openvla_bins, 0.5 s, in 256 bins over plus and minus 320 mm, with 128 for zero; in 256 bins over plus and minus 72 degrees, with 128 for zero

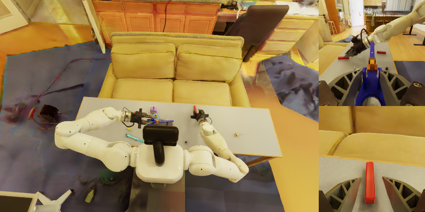R 327 44 1422, -7 -51 85, 100 -8 3, 34. L -53 103 1163, 96 15 25, -1 87 -49, 26. Camera 1500, 0 -49 -87

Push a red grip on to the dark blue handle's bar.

127 126 135 128 128 128 101 128 128 128 128 128 128 0
